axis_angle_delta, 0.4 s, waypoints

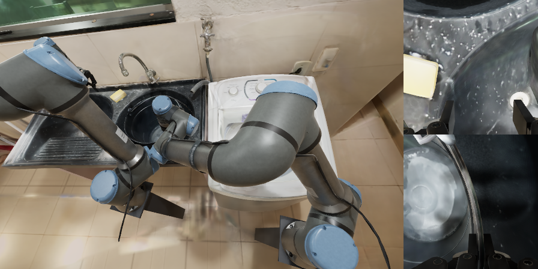R 346 284 22, 6 19 -98, -53 -82 -19, 7. L 457 778 153, 0 0 -100, -98 21 0, 53. Camera -25 -95 819, 44 23 -87, 25 -96 -13

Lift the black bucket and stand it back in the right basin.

right position: -0.4 -0.1 1.9; rotation: 0.92 -0.39 0.01 0.6; gripper: 0.0
left position: 0.0 0.0 0.0; gripper: 5.4
